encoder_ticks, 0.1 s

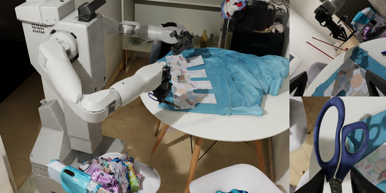R joints -78 -40 85 106 4 10 79, 511 -10 99, -6 23 -97, 26 94 21, 37. L joints 4 64 -2 -88 65 -44 91, 489 394 194, 0 -100 -1, -70 0 -71, 84. Camera 931 -1452 1140, -28 78 -56, 94 34 0
1161,1593,3011,3260,2088,2163,2951,37,2089,2774,2031,1047,2783,1544,3088,84

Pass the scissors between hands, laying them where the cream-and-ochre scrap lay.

1196,1559,2967,3270,2027,2165,2867,1,2085,2772,2028,1026,2770,1548,3066,85
